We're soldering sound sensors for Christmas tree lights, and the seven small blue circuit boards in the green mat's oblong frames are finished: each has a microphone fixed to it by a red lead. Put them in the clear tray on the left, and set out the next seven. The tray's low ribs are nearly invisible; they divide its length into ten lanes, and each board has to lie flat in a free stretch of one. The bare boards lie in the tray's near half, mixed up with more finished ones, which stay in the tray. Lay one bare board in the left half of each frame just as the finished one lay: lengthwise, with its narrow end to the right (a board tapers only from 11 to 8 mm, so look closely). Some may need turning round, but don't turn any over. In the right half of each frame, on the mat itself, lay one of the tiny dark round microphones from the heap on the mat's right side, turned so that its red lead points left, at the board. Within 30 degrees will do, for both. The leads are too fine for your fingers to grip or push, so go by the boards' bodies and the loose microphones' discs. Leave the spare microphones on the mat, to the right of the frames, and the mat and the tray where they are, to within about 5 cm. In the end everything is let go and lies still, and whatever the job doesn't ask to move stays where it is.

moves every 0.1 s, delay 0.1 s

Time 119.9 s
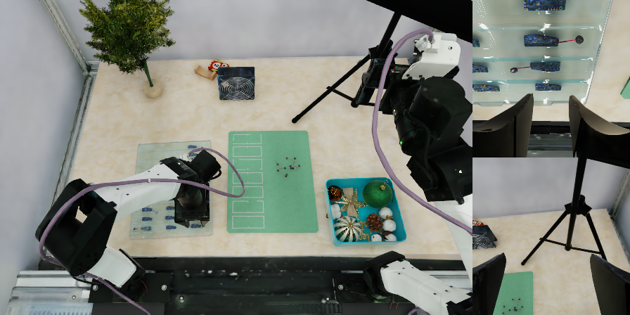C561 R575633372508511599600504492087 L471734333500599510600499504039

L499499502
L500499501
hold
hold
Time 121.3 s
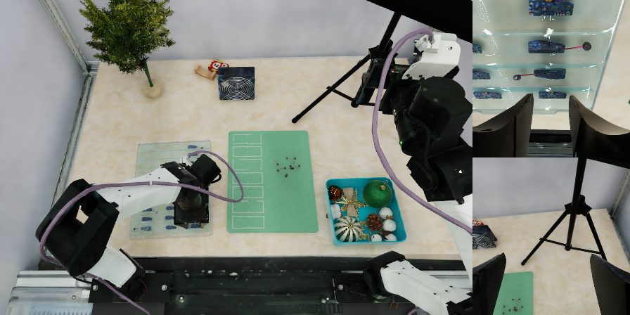C561 R575633372508511599600504492087 L470737333499599513600500504039

L501504500
L500503499
L500503499
L500503499
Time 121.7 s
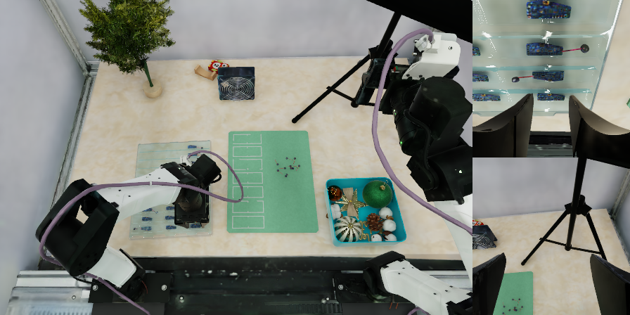C561 R575633372508511599600504492087 L470737333500599513600500504039

L500503499
L500503499
hold
hold
hold
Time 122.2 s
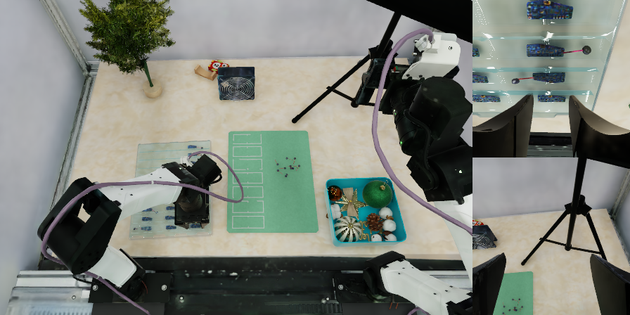C561 R575633372508511599600504492087 L470738333499599512600501504039

L500500499500501500481
L500500500500501500481
L500500499499501500486
L499500499499501500494
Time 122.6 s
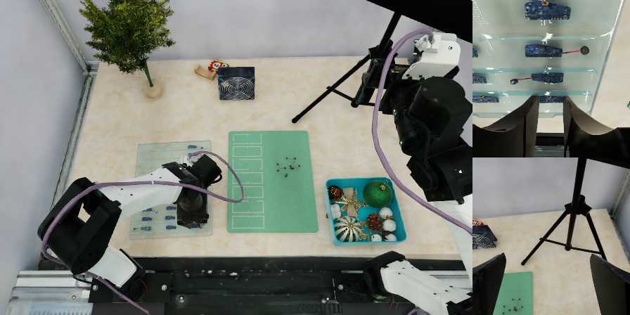C561 R575633372508511599600504492087 L470738333499599513600500504027

L499500499499501500494
L499500499499500500494
L500495500500500500504
L500490500
L500483500
L500476500
L510468503501501499500
L518462505502502498500
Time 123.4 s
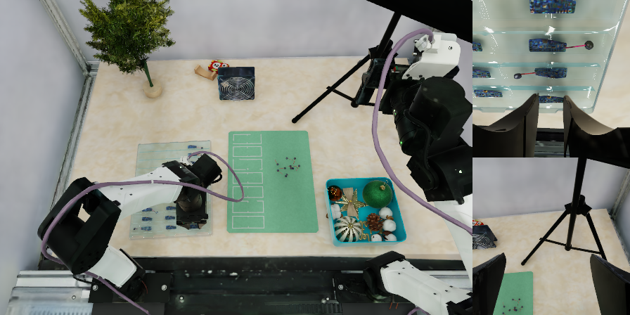C561 R575633372508511599600504492087 L470736332498599511600502504027

L532467505502502498500
L539476504
L543486502500500501500
L530493501
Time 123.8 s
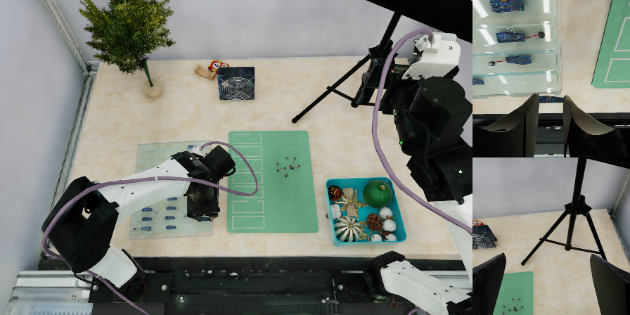C561 R575633372508511599600504492087 L480729335501599513600499499027

L530495503
L532494505501497501500
L538494507
L534495506501499500500
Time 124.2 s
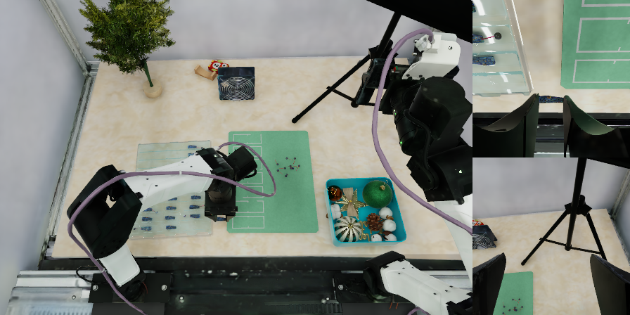C561 R575633372508511599600504492087 L491729335500599511600501498027

L527493505
L521492505502499500500
L515491504
L508497502
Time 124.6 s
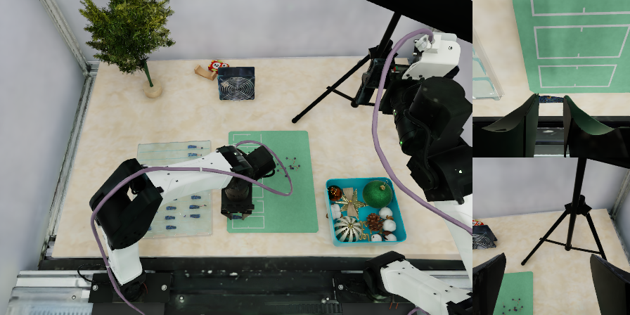C561 R575633372508511599600504492087 L500730336500599511600500497027

L503501502
L501504503
L501506503
L501507503
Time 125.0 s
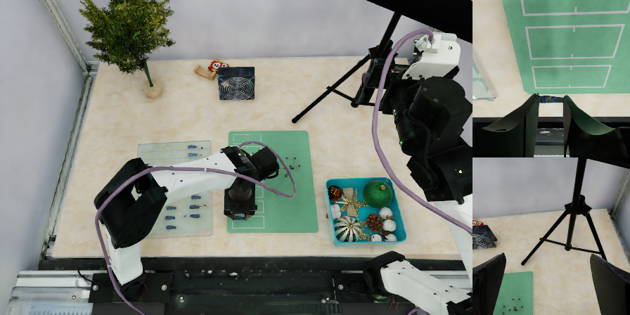C561 R575633372508511599600504492087 L501730336500599511600501497027

L501509503
L501509503
L501506503
L501503503
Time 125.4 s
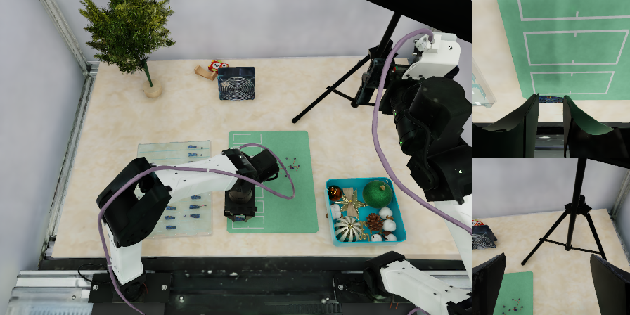C561 R575633372508511599600504492087 L501733336499599510600501497027

L501500503
L501500503
L500499503
L500499503
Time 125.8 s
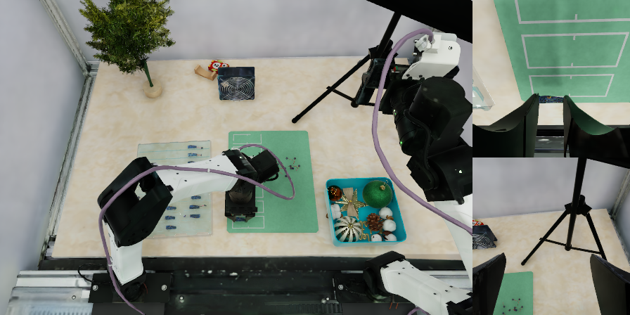C561 R575633372508511599600504492087 L501734336500599511600500497027

L499499502
hold
hold
hold
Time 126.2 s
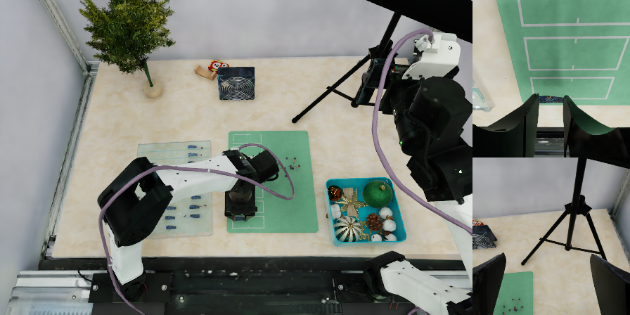C561 R575633372508511599600504492087 L501734336499599512600501498027

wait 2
L502501499
L502504498
L502505498
L501505498
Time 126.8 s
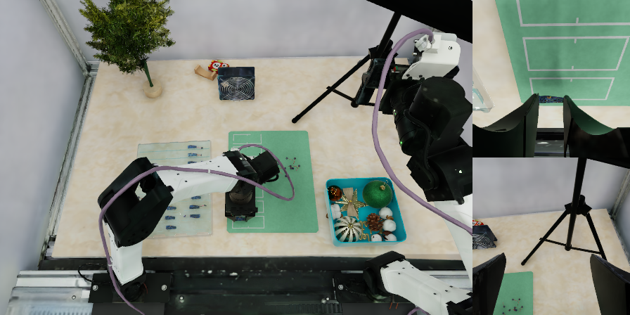C561 R575633372508511599600504492087 L501735336499599513600501498027

L501505500
L501505500
L501504500
L500504500
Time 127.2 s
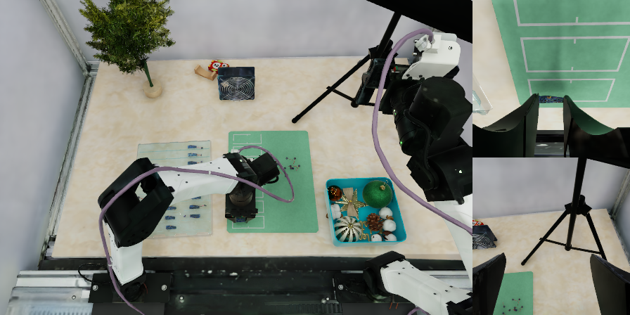C561 R575633372508511599600504492087 L501735336500599513600501498027

L500503500
L499503500
L499503500
L499503500
L500503500
L499502500
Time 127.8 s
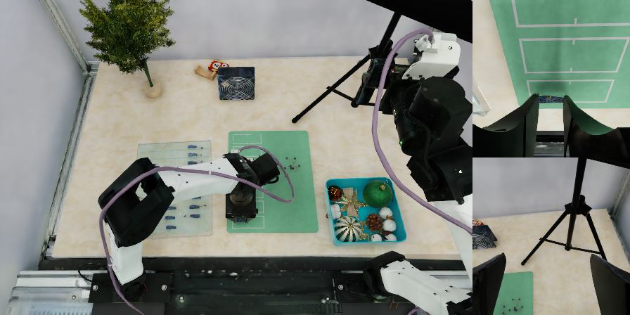C561 R575633372508511599600504492087 L501736336500599513600500498027

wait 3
L500501500
L500502500
L500503500
L499504500
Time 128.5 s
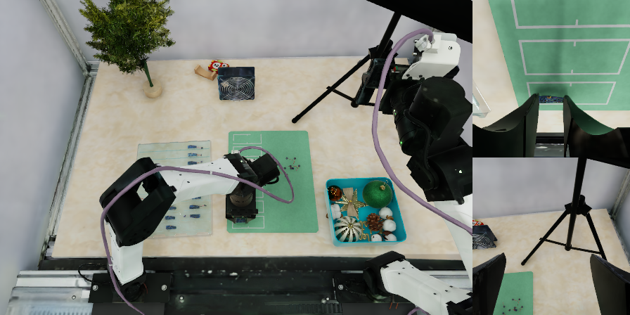C561 R575633372508511599600504492087 L501736336499599513600501498027

L499504500
L500503500
L500502500500500500514
L500501500500500500513
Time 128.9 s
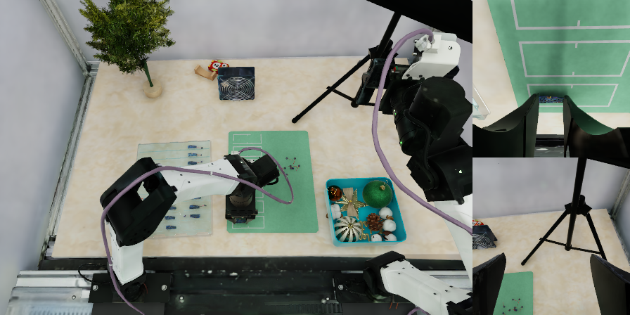C561 R575633372508511599600504492087 L501737336499599513600501498028

L500501500500500500511
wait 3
L501494501
L502487502
L502480502
L502474502
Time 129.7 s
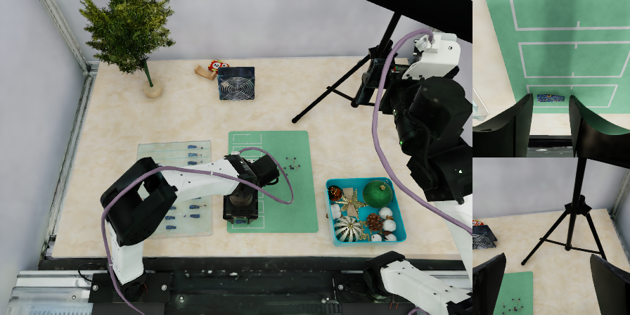C561 R575633372508511599600504492087 L501737336499599513600501498040

L487468500500499499500
L472463498
L458465497500498499500
L450470496
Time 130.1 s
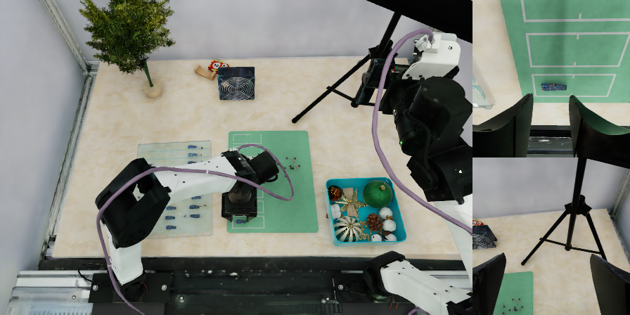C561 R575633372508511599600504492087 L499732336500599513600501499040

L447480495
L461488494
L463490494499501500500
L463491495
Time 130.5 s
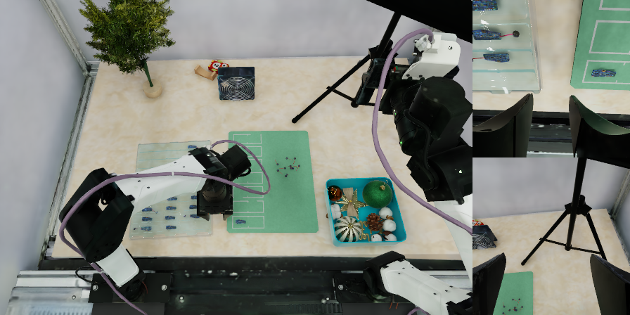C561 R575633372508511599600504492087 L485728335498599513600502502040

L454491494
L466490497
L468491497500502497500
L467495495500503498500
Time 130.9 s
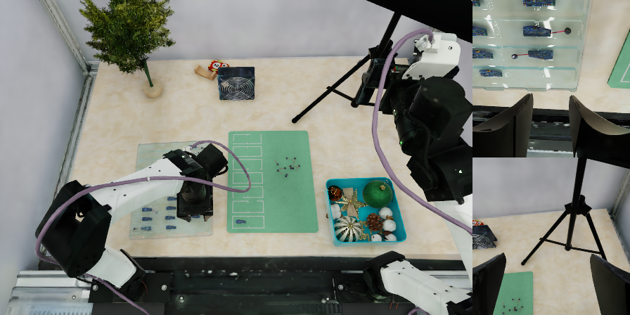C561 R575633372508511599600504492087 L472727334497599513600502504040

L458498493499502498500
L468496496500502497500
L475497497500503496500
L479500497500503497500
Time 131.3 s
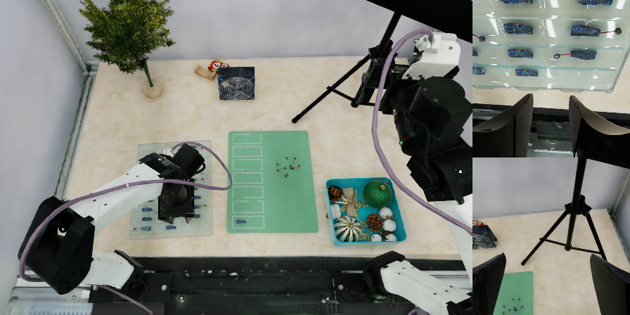C561 R575633372508511599600504492087 L461727333496599512600503506040

L478502496499503497500
L483500498501502497500
L493502501502503496500
L500504502502503496500
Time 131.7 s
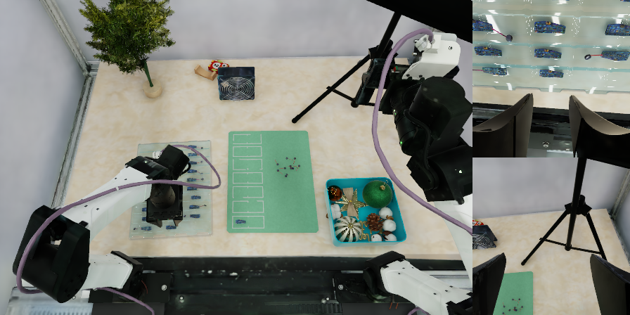C561 R575633372508511599600504492087 L453729331495599510600504506040

L503506502502503496500
L504506503502502496500
L504507503502501496500
L504507503501501496500
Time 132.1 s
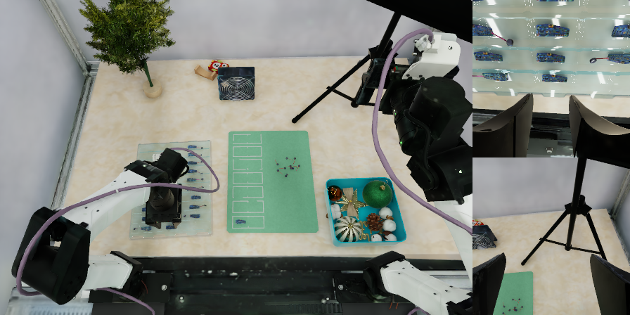C561 R575633372508511599600504492087 L452732331496599511600504504040

L504508503501501496500
L504505503501501496500
L504503503501501496500
L504500503500501497500
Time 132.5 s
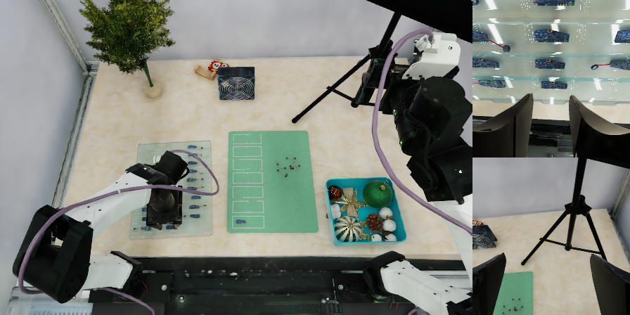C561 R575633372508511599600504492087 L453734331496599512600503504040

L504499503500501497500
L503499502500500497500
L504498502500500497500
L503498502
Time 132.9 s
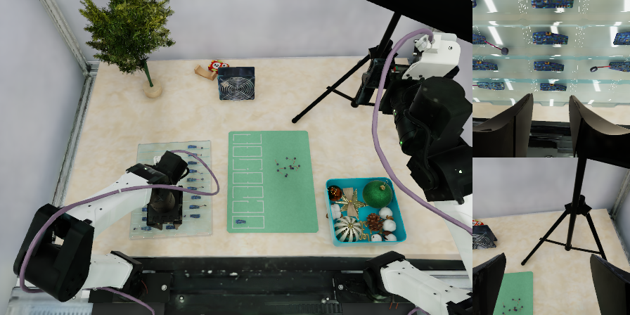C561 R575633372508511599600504492087 L453735331497599512600502504040

L503498502
L502498502
L502498502
L501498502
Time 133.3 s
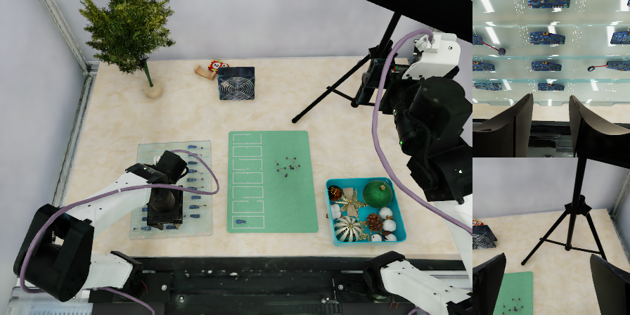C561 R575633372508511599600504492087 L453735331499599511600501504040

L501498502
L501498502
L501498502
L500501503501501500500
L500504503
L499505503501502499500
L499507501
L498510499
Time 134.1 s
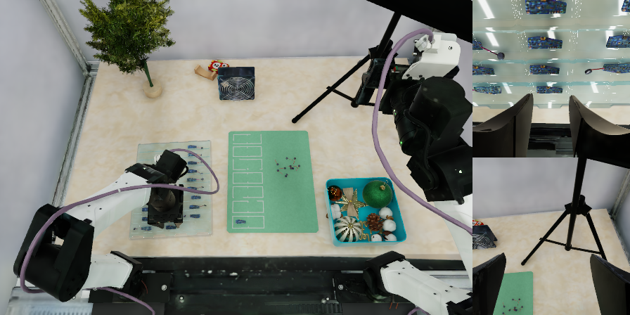C561 R575633372508511599600504492087 L454735333500599513600500503040

L498511496
L497512494
L497512493497500502500
L497511493497500502500
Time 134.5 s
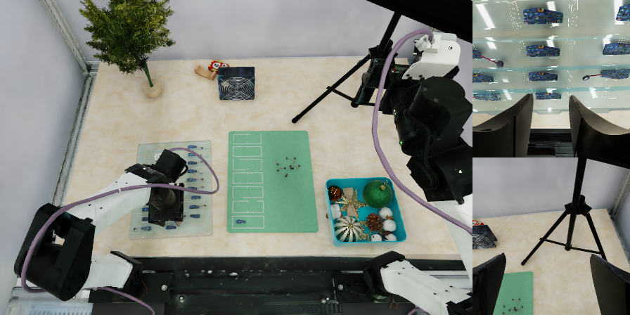C561 R575633372508511599600504492087 L454736334501599515600499502040

L497510493497500502500
L497508492497500501500
L497508492497500501500
L497508491497500501500
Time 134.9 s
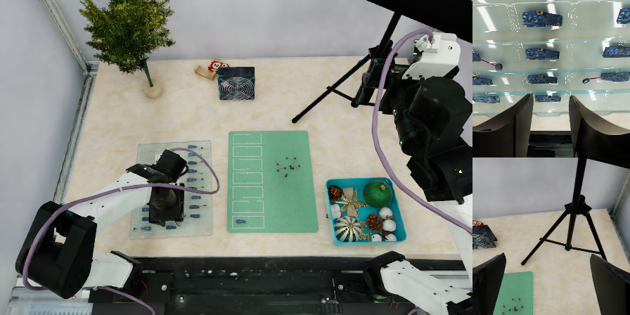C561 R575633372508511599600504492087 L454736334501599515600499502040

L496508492497500502500
L496507492497500502500
L496507492497500501500
L497507492497500501500
L497507492497500501500
L496507492497500502500
L496507492497500502500
L496507492497500502500
L497507492497500501500
L497502492
L498497493
L497490493
L497483493
L497476493
L499469497
L499479498
L498491496
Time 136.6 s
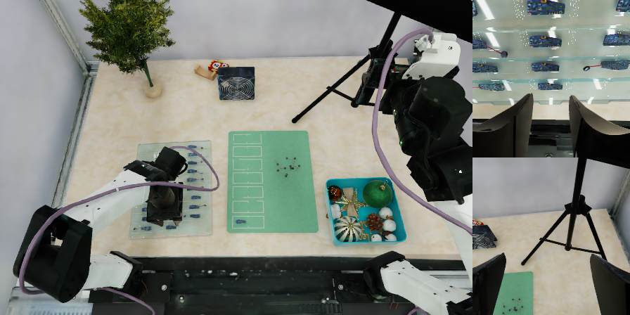C561 R575633372508511599600504492087 L454732333500599513600500502040

L497501494
L498505495
L498507495
L498509496
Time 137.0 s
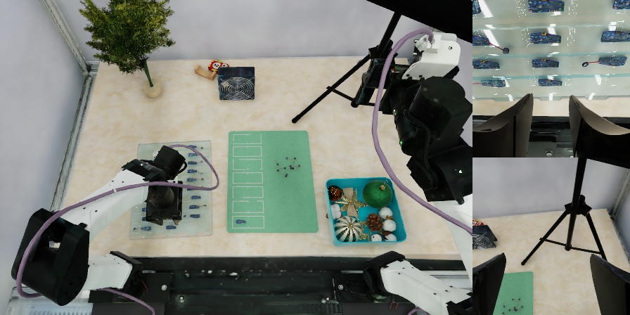C561 R575633372508511599600504492087 L453731333500599513600500502040

L499510498
L500508499
L500505499
L500502500
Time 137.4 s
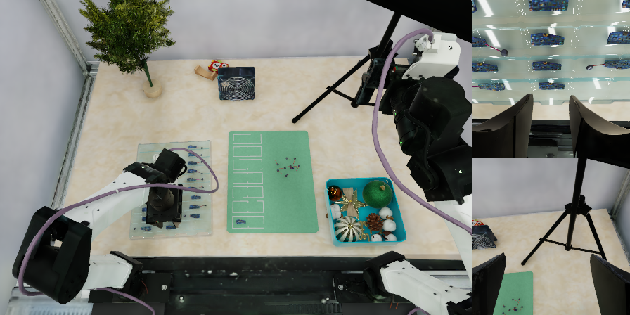C561 R575633372508511599600504492087 L453733332500599512600500502040

L500502499
L499502498
L499502498
L499501498
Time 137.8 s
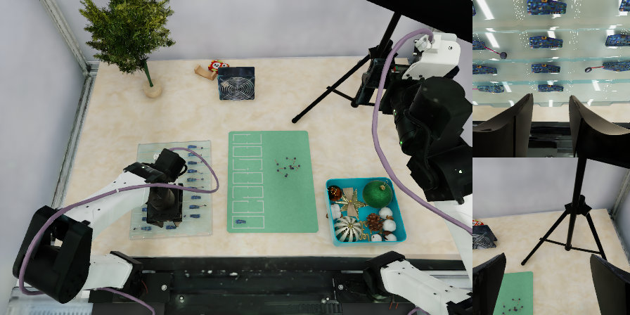C561 R575633372508511599600504492087 L453734333500599513600500502040

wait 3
L500504499
L500507499
L500507499
L500507500
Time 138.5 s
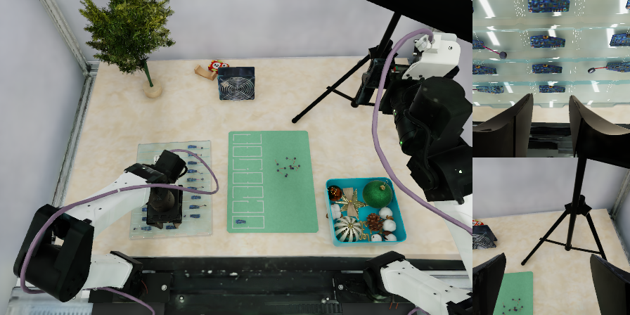C561 R575633372508511599600504492087 L453735332499599512600501502040

L501506502
L501506503
L501505503
L502503503
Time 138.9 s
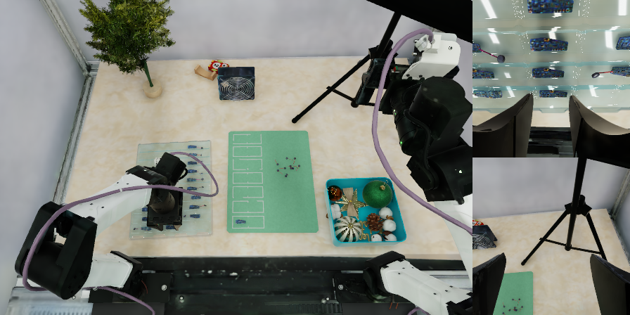C561 R575633372508511599600504492087 L453737331499599511600501502040

L501502502
L501501502
hold
hold
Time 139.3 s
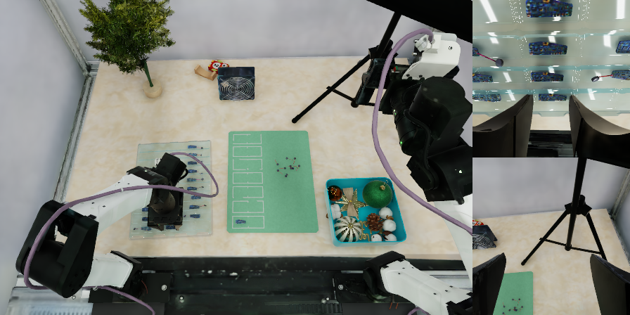C561 R575633372508511599600504492087 L453738332499599512600500502040

hold
hold
hold
hold
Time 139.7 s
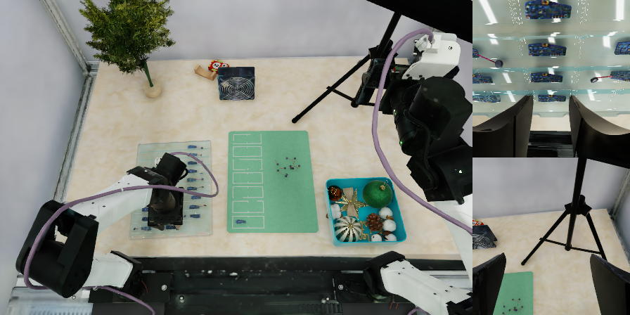C561 R575633372508511599600504492087 L453738332500599512600500502040

hold
L500500500500500500481
L500500500500500500481
L500500500500500500486
L500500500500500500494
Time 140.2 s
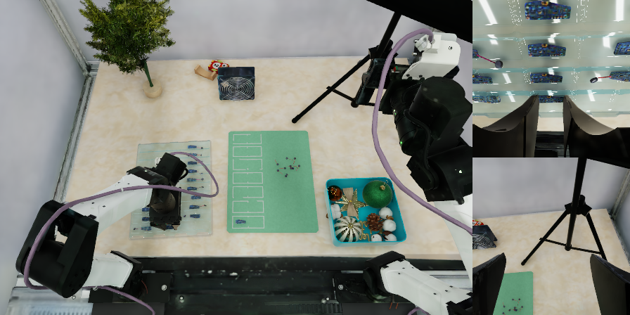C561 R575633372508511599600504492087 L453738332500599512600500502027

L500500500500500500494
L500500500500500500494
L500495500500500500504
L501489501
L501483501
L501476501
L516467507
L530462511
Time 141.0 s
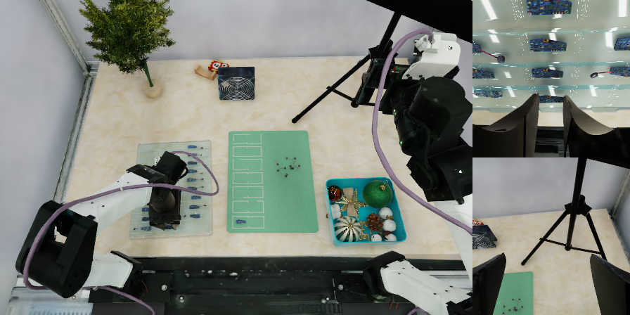C561 R575633372508511599600504492087 L453736332499599511600501502027

L542468513501501500500
L545480511
L541491507498498502500
L528493505499497503500
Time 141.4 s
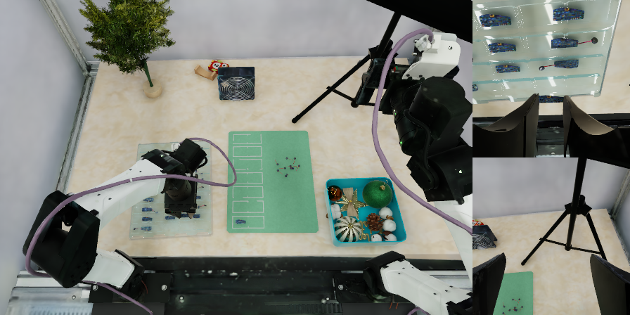C561 R575633372508511599600504492087 L466728337502599513600498498027

L530492509500497502500
L533491512501497502500
L540493515501498502500
L532494511502498502500
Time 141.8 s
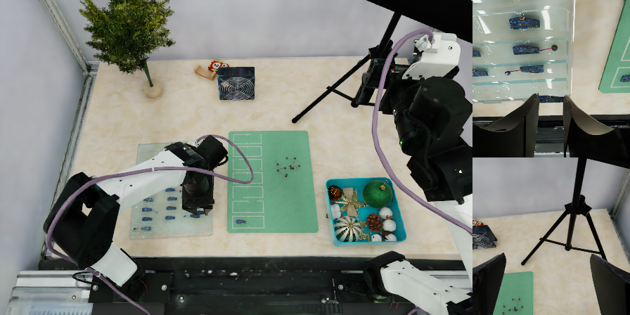C561 R575633372508511599600504492087 L477728339502599511600499498027

L531495510502498502500
L532496511502498502500
L540497515502498502500
L533497512502499502500
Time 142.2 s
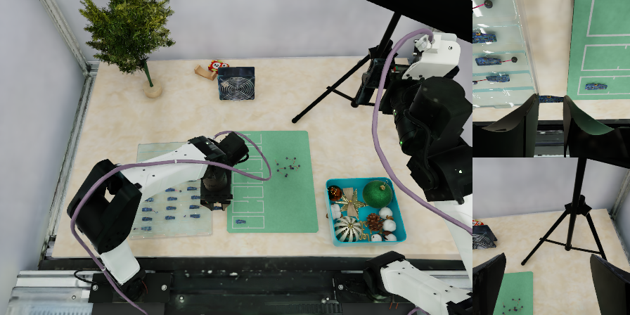C561 R575633372508511599600504492087 L488728343502599511600498498027

L530496510501499503500
L526494509501499503500
L525493509502499503500
L516501505502499503500
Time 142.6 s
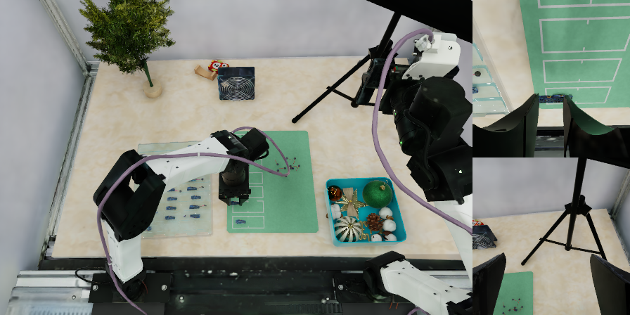C561 R575633372508511599600504492087 L499729346502599511600498498027

L504506501501499503500
L499509500501499503500
L498510501501499503500
L498511501502499502500
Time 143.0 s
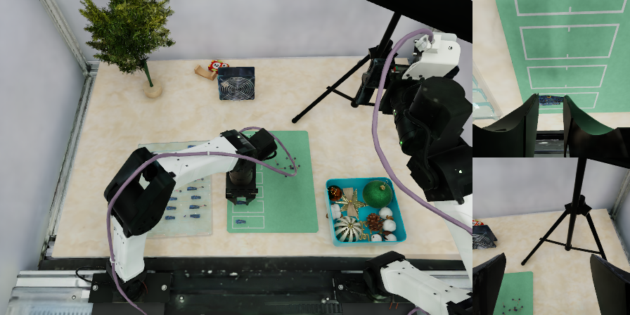C561 R575633372508511599600504492087 L502731347501599510600499497027

L498509502502499502500
L499509502502499502500
L500508503502499502500
L500507503502499502500
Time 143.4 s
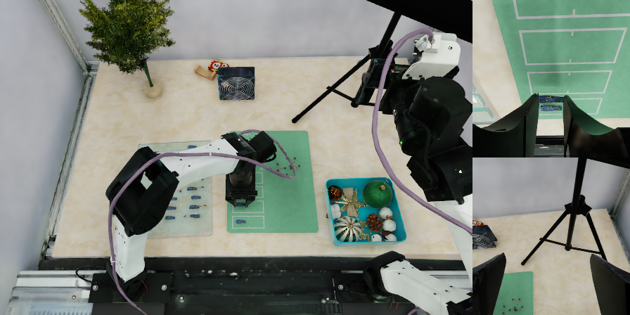C561 R575633372508511599600504492087 L502734347501599510600499497027

L498507502502499502500
L498505502502499502500
L498504502502499502500
L499503502502499502500
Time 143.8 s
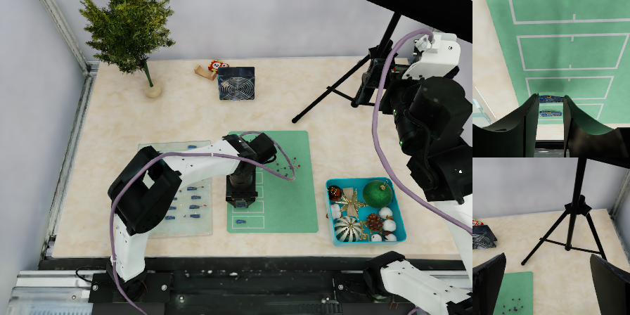C561 R575633372508511599600504492087 L502735347501599510600499497027

L498503502502499502500
L498503501502499502500
L498502501502499502500
L498501501502499502500
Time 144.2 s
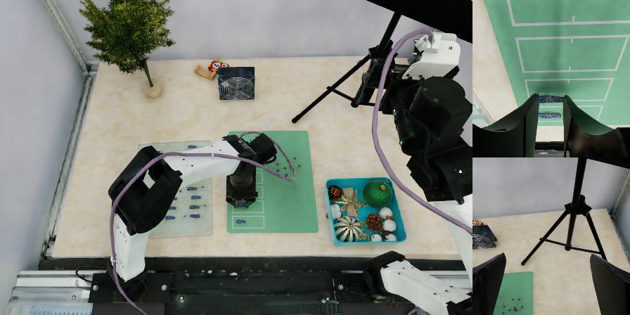C561 R575633372508511599600504492087 L502736347501599510600499497027

L498501502502499502500
L498501502502499502500
L498501501
hold
hold
